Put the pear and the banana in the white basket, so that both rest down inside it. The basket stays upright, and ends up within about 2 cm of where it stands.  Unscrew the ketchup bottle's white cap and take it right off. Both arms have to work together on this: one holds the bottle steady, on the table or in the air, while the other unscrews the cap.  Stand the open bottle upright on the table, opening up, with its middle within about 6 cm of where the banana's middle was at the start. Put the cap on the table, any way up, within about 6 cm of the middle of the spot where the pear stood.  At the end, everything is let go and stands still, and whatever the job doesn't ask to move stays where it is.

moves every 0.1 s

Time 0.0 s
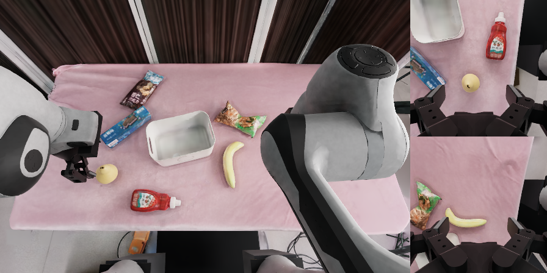C566 R549641304501600501507501400085e554559185 L424640299501600502505502400085e429560179

R491512503500489500477 L491517503500497500480
R483525506500478500477 L482534507500493500480
R473539509500466500480 L471556511499489500484
R468551511499460500489 L463573513498487501493
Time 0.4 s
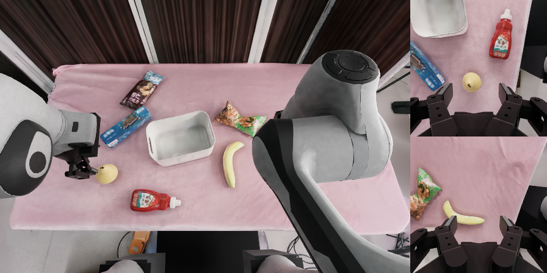C566 R544646305501600502528502404062e556557188 L420648301502600503511503401065e430558182

R466557511499457500500 L458582514497485501500
R467558512499455500500 L458584515497485501500
R469558513499455499500 L461578515497486501500
R469557513499454499500 L464573514497487502500
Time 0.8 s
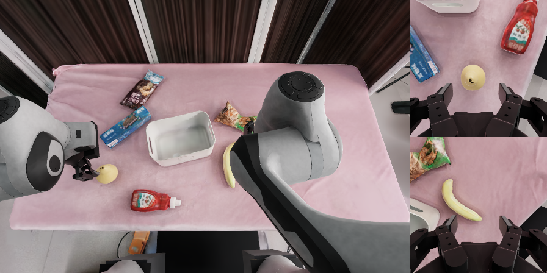C566 R534661308499600501567501425062e558554200 L409670304501600502526502403065e429553198

R469556514499454499500 L475551511497491502500
R469556514499454499500 L485532507498495502500
R470556514499454499500 L492515505
R470557515499454499500 L494505506
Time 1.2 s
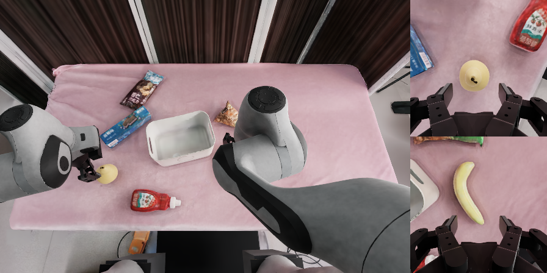C566 R524676311499600501593501463062e556551215 L405680306501600500531500405065e427551210

R471554515499456499500 L495501505
R471552516499459499500 L495502504
R480537514499472499500 L496503503
R488524512500484499500 L497503501
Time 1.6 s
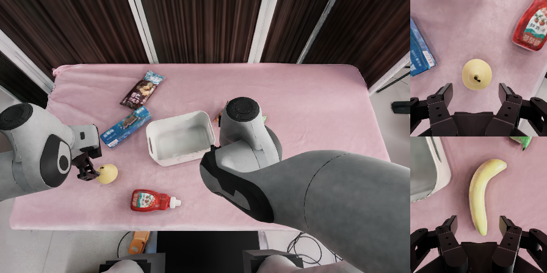C566 R516689313500600500600500499062e550551230 L404679307500600501532501405065e427551211

R495512509500492500500 L498503501
R498505507500496501500 L499502500
R499502505
R499502504
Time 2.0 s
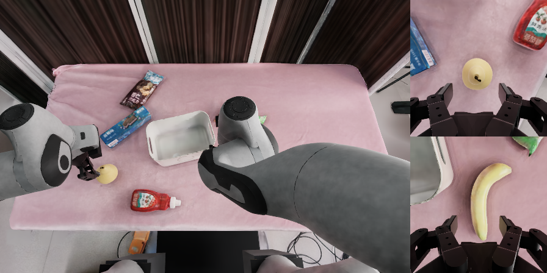C566 R516690315500600500600500503062e548552233 L404680307500600500532500405065e427551212

R499503502
R498503501
R498503500
R498502500
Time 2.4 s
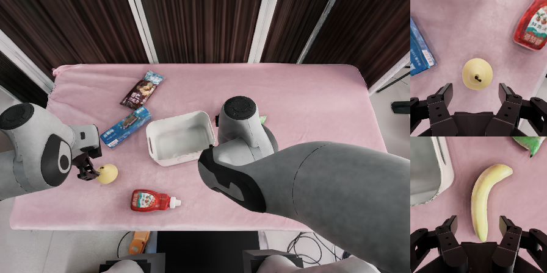C566 R515691315500600499600500504062e548552234 L404680307500600500532500405065e427551212

hold
hold
hold
hold
R502517500 L501512500500496500500
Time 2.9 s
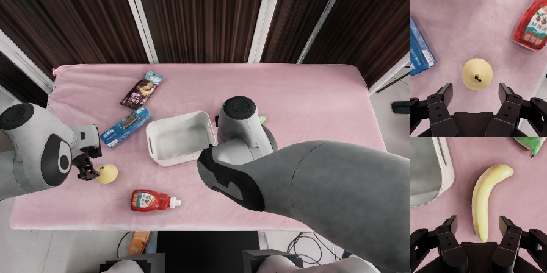C566 R515691316499600499600501504062e547552235 L404680307500600500532500405065e427551213

R503535500 L501524500500492500500
R504553499 L501535499500493499500
R504565497 L502543498499495499500
R504558496 L502540497499497499500
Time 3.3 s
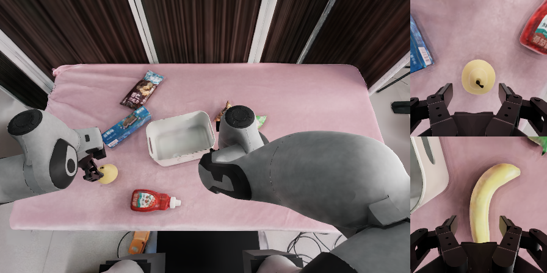C566 R516703316499600500600501504062e543555244 L403688307499600501537501407065e426551218

R502546497 L502533498
R499527498 L502521499
R496512501 L502512499
R495502502 L502505500
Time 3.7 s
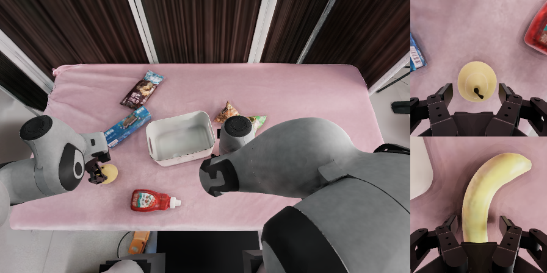C566 R517713315500600499600500504062e538559253 L403694307499600500538500407065e424551225

R495498502 L502502500
R496498500501500500460 L502502500500499499460
R496499499500500500460 L502502500500499499460
R497499498500500500460 L502502500500499499460
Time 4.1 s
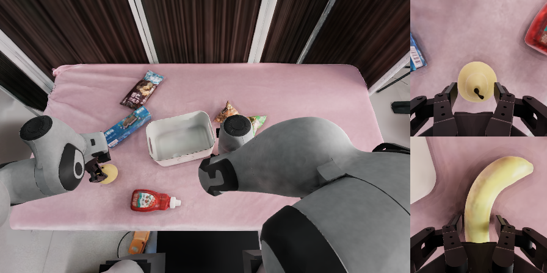C566 R516713316500600499600500504045e538559253 L403694307499600500538500408047e424551226

R498499498500501500460 L502502500500499499460
R500486499500501500460 L502497500500500499460
R501472499500502500467 L502492499500501500466
R501450499500505500468 L501472500500501500469
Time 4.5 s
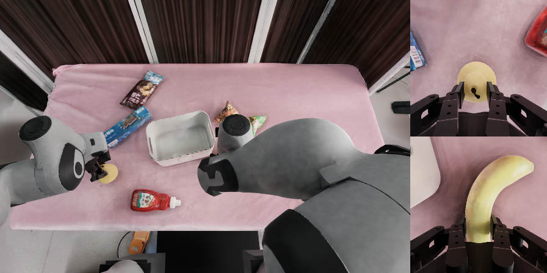C566 R515711316499600500600501503032e539558250 L404694307500600500540500408030e424551225

R502430497500508499468 L500453500500501500469
R499415498500513499468 L491434503500501500469
R497407500500518499490 L482421504
R479419507500526499490 L466422508
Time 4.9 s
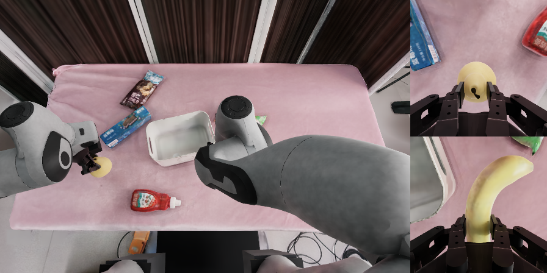C566 R512689318498600500599502489032e546553236 L401679310500600501540501408030e426551216

R462434514499532498490 L453429509
R445462521499536498490 L449442509498502500490
R434485527498537497490 L449454509497503501490
R428502532497537497490 L465471505496503501490
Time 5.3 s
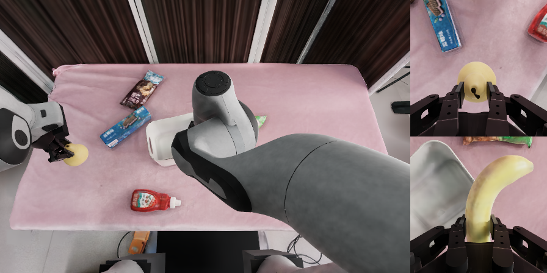C566 R496674324497600503589504455032e546552233 L387662315501600504541504409030e426551210

R426512536495538497490 L480484501495503501490
R431514538495535497490 L492493498495503501490
R437513538496533497490 L497497496495503500490
R460509529497522496490 L497497495495503500490
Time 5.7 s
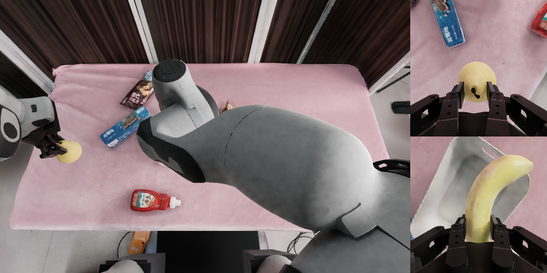C566 R474677332496600502569504428032e536557246 L385661316501600503541503409030e426551212

R480506519498513496490 L498495495496503501490
R496502511498506496490 L497494496497502501490
R505499506499504496490 L498496497
R507497503499502496490 L500498498
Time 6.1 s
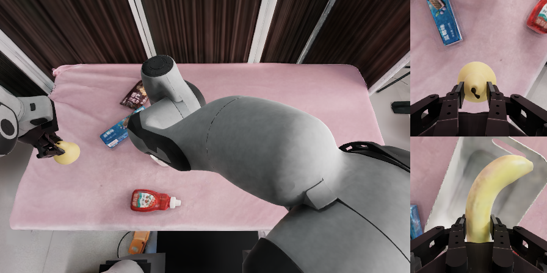C566 R469679336497600500564502423032e532560251 L384659315500600500539500408030e425551212

R508497502499501496490
R507498502500501497490
R505499502
R503500501
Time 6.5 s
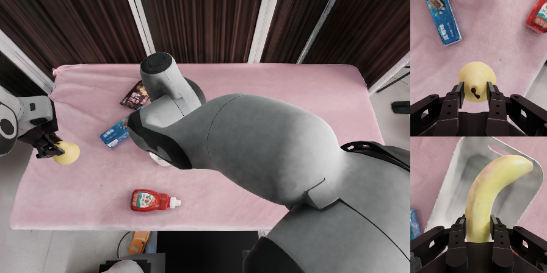C566 R471678336499600500563500422031e532560251 L384659315500600500539500408030e425551212

hold
hold
hold
hold
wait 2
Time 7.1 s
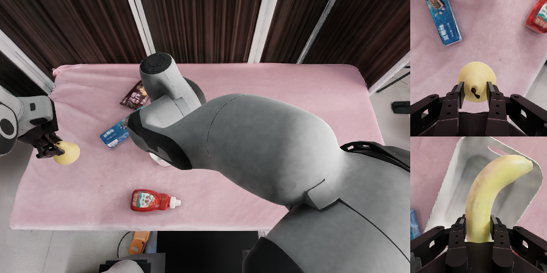C566 R471678336500600500563500422031e531560251 L384659315500600500539500408030e425551212

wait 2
R500514500
R500529500500502500490
R499545500
R498557501
R498562502
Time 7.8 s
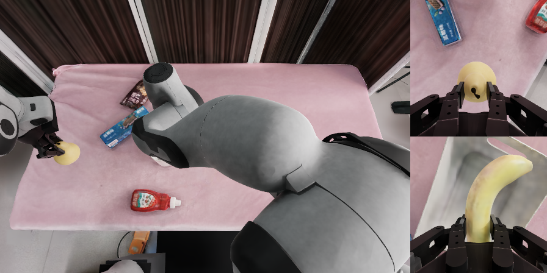C566 R471689336501600499561498421031e529563255 L384660315500600500539500408030e425551212

R499562502
R499557502
R498552503
R498541503
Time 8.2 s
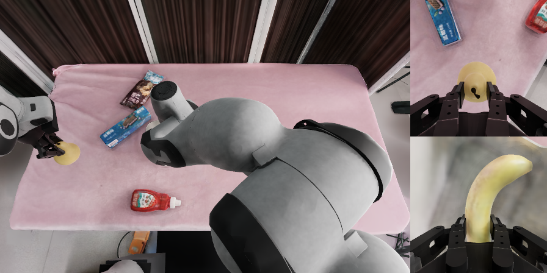C566 R472706335501600498561498421031e524569263 L384660315500600500539500408030e425551212

R498531503
R497518504
R497508505
R496502505
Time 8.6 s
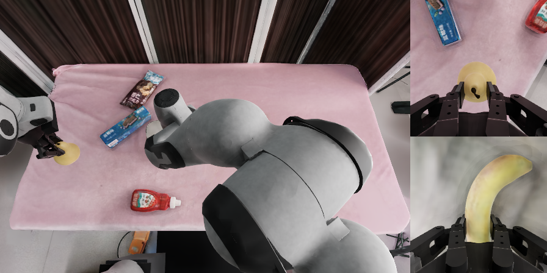C566 R472712335502600498561497421031e522572265 L384659314500600500539500408030e425551212

R496500506
R496501505
R497502504
R499502502501501501515
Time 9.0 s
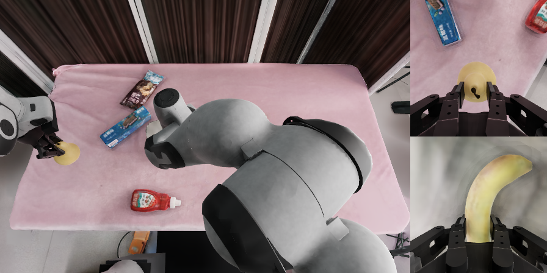C566 R471711336500600500561500421031e522572265 L384659314500600500539500408030e425551212

R500502501500501500515
R500484500500501500515
R500465500500500500509
R501443499499501500500
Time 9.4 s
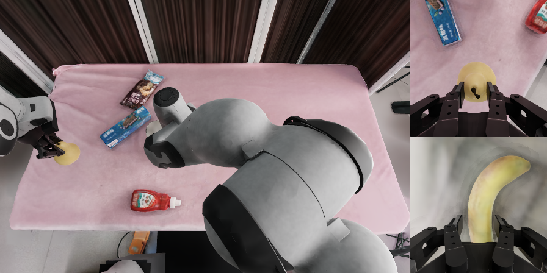C566 R470709338499600501561501421046e523571264 L384659314500600500539500408030e425551212

R503425496
R501413485497506501539
R498408475496511502539
R489429450495517505536
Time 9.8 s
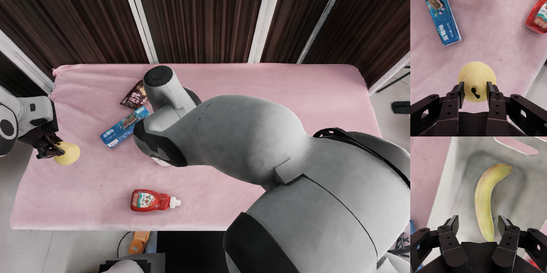C566 R469686338499600502555503417063e528563255 L384659315500600500539500408030e425551212

R480452427494521506527
R475478408494522507518
R474495398494523507509
R475501399495523507500
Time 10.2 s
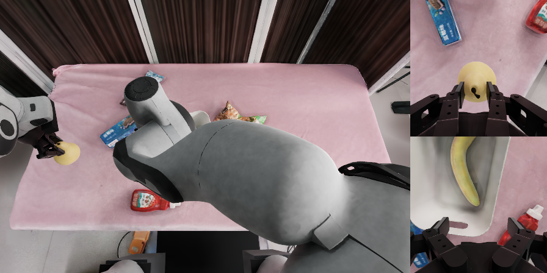C566 R458679317493600499536502407085e532557243 L384659315500600500539500408030e425551212

R477502403496524508500
R479505408496525508500
R480509412497527509500
R488526432498526508500
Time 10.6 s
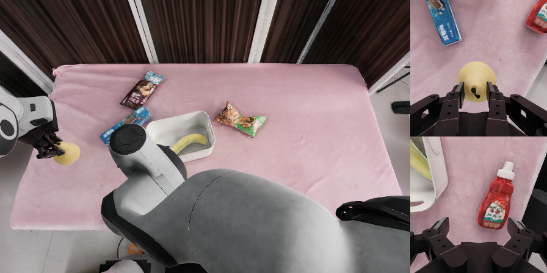C566 R447682291485599500512501401085e533554235 L384659315500600500539500408030e425551212

R496541450498525508500
R504535472498517505500
R508524488498511503500
R506511496498506501500
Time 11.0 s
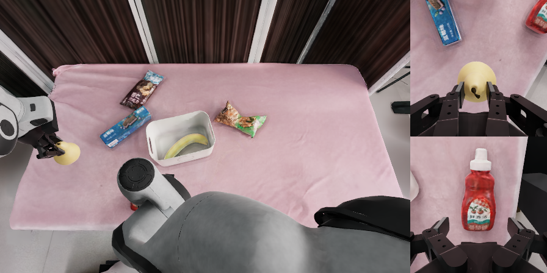C566 R447691282480598502496501400085e531555234 L384659315500600500539500408030e425551212

R503502499499504501500
R503499499
R503499498
R504499498
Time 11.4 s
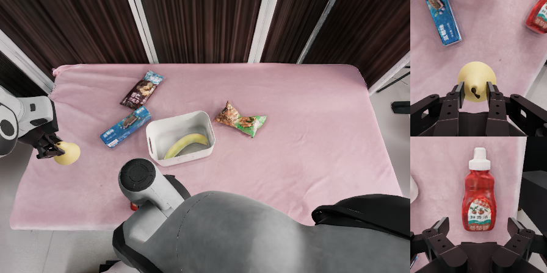C566 R446691282480598502493501400085e531555235 L384659315500600500539500408030e425551212

R504500498
R504499498
R503499498
R502498498
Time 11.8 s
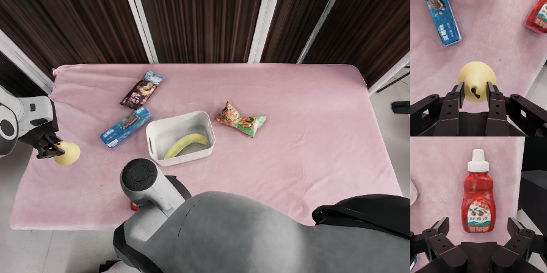C566 R447692281480598502492500400085e531555235 L384659315500600500539500408030e425551212

R501498499
R501498500
hold
hold
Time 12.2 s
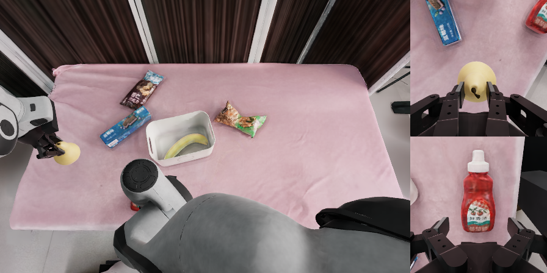C566 R447691281479598502493500400085e531555234 L384659315500600500539500408030e425551212

hold
hold
hold
R499519500
R498537500
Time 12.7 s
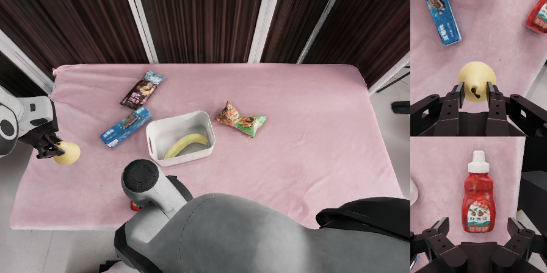C566 R448692281479598502493501400085e530555235 L384659315500600500539500408030e425551212

R497556500
R496570500
R495564501
R494553501
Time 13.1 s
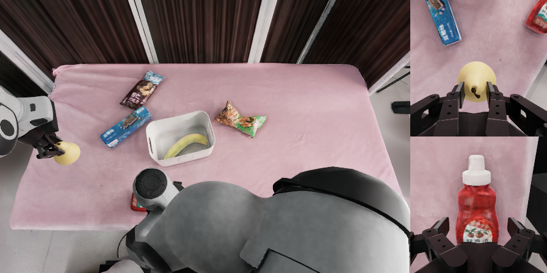C566 R449707280479598502492500400085e522560243 L384659315500600500539500408030e425551212

R491534503
R489518505
R489509506
R490505506
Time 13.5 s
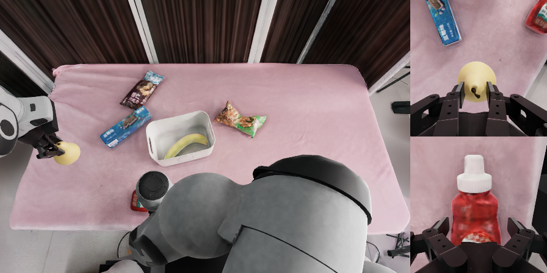C566 R449712280479598502492500400085e518563247 L384659315500600500539500408030e425551212

R492505505
R493506504
R495507503500498500460
R496507502500499500460
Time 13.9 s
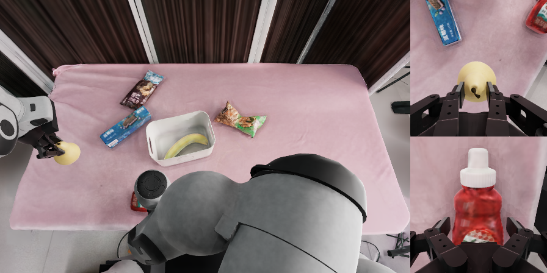C566 R447713281479598502493500400077e518564248 L384659315500600500539500408030e425551212

R498505501500500500460
R499503501500500500460
R500495500499500499460
R501485500499500499460
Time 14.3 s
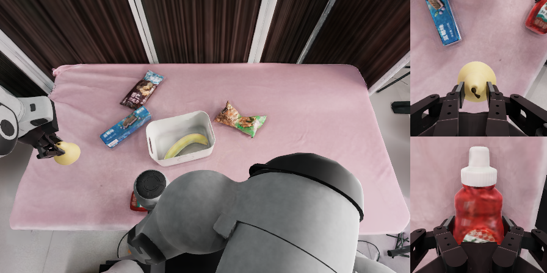C566 R447713281479598502494501400065e518564248 L384660315500600500539500408030e425551212

R509466504497505498460
R517447508495510496490
R538436517490522493490
R556431524486533491490
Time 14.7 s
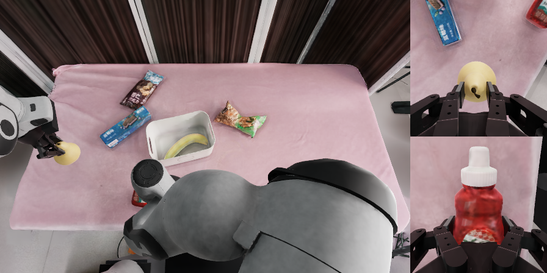C566 R452706285485599498483495402065e523560244 L384660315500600500539500408029e425551212

R569434523482540490490
R574440518480544490490
R571448508478546491490
R565454500477546492490
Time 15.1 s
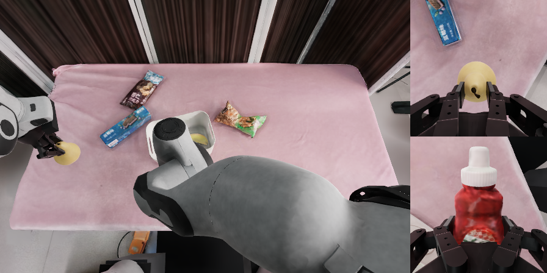C566 R473692294493598484442482420065e536554238 L384660315500600500539500408029e425551212

R557461492476546494490
R550467488475546495490
R542473486474546497490
R537477485474546498490
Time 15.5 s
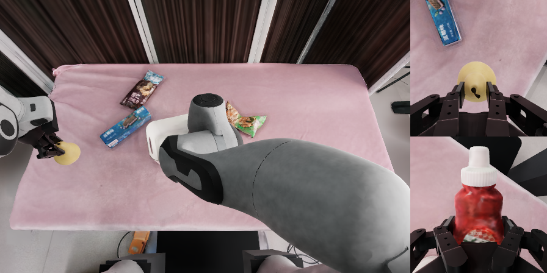C566 R491688294488593465412474460065e543553236 L384660315500600500539500408029e425551212

R529479485474546500490
R524480485473546501490
R517482487472545503490 L520499508
R513484488472545505490 L540500515
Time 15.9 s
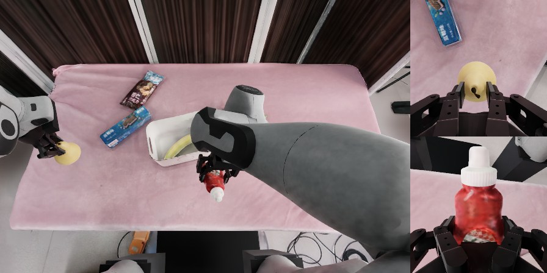C566 R501686293470583452405472510065e546553239 L386659315500600500539500408029e426551212

R508487493472545507490 L564500524
R504488498471545509490 L581500529
R501491504471544512490 L589501531
R500494511472544514490 L589501532
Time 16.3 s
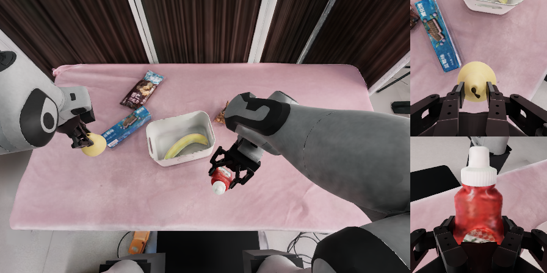C566 R507687295444568452422476558065e548555245 L408660323498600500538501407029e428551214

R500498520473544517490 L587500533
R500500527473543519490 L585500535
R504500536474543522490 L585500536
R508499546476542525490 L586500536
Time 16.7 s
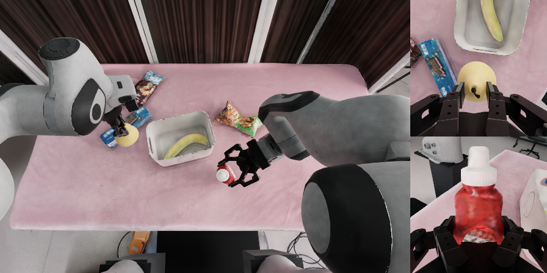C566 R511692301418548468458487590065e551560258 L434660331498600501538502407029e430551220

R513495553479540526490 L581500535
R517491557482538527490 L575500533499499497490
R510486544488526522490 L550500524498499497490
R501482530494515516490 L527500515498499498490
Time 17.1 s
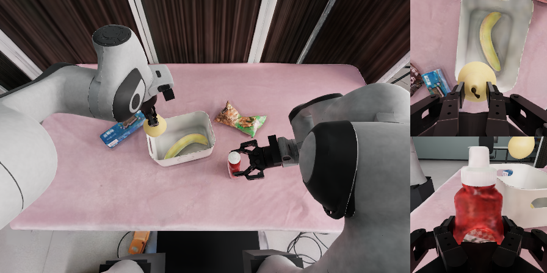C566 R518696312404528492491500600065e556569271 L455660339499600502537502407029e432552229

R493481521499508510490 L509499508498499498490
R489481517501505507490 L502497504
R488481516502504506490 L501496502
R488481513501503506490 L501495501
